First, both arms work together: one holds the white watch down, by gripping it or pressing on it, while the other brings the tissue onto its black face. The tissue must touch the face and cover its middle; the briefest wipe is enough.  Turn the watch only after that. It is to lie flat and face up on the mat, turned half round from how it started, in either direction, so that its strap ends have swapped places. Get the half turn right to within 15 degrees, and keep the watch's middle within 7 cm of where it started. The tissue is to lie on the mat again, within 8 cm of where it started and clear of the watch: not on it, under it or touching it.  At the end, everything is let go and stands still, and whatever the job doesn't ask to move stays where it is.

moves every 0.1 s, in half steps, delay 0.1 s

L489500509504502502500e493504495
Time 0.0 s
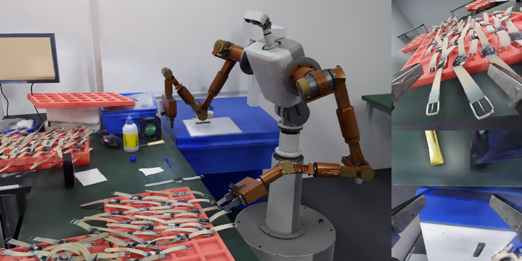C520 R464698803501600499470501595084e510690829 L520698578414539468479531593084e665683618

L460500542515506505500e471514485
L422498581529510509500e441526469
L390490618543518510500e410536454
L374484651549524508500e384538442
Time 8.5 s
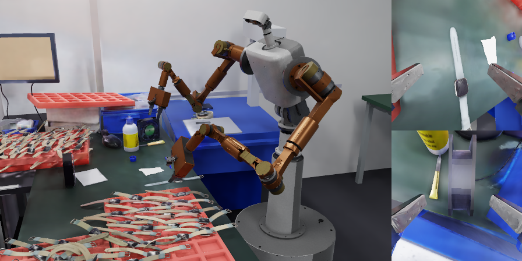C520 R440686804472594480443500582083e504683849 L469703658448580529485458590084e560663573

R497500505e500494518
R498502504501498502500e501494520
hold
hold
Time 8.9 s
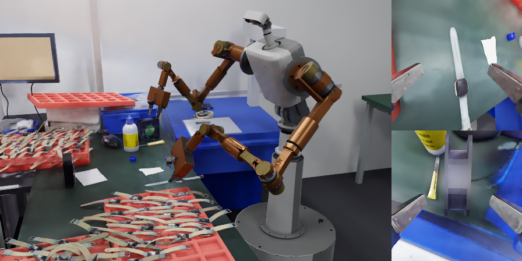C520 R440686805472594480443500582083e504682851 L469703658448580529485458590084e560663573

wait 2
R497508497500500500495
R495516497500500500495
R495518497500500500490
R496516495500500500490
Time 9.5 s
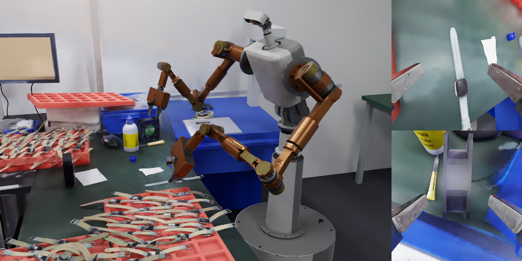C520 R439688805471594480443500582077e505682852 L469703658448580529485458590084e560663573

R497512497500500500490
R496512498500500500490
R496512498500500500493
R497512497
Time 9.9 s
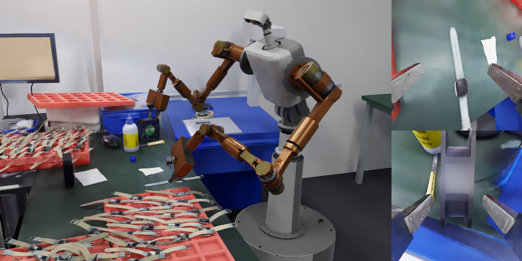C520 R438691804471594480443500582063e506683852 L469703658448580529485458590084e560663573

R499512498e505498512
R499510498e503498513
R497508500
R496506498
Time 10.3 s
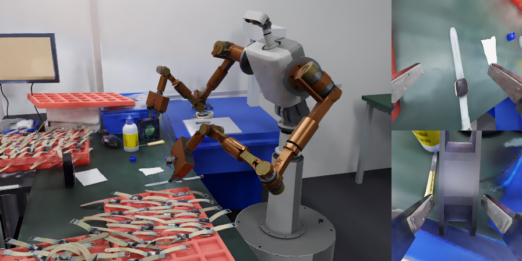C520 R438693804471594480442500582061e508683853 L469703658448580529485458590084e560663573

R499506498
R499506498
R499504498
R500504500
